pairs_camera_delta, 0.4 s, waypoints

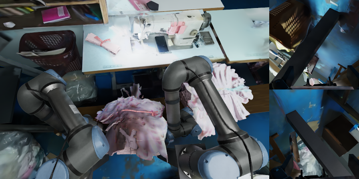R 147 344 988, -74 63 24, 15 50 -85, 88. L -97 360 976, 80 47 37, -6 -55 83, 87. Camera 792, 3 -38 -92

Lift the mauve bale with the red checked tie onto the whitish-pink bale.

R: position x=-7 y=+0 z=-1 rotation rx=+0.0 ry=+0.2 rz=+0.5 | L: position x=+0 y=+0 z=+0 rotation rx=+0.1 ry=+0.0 rz=+0.0 grip=+1
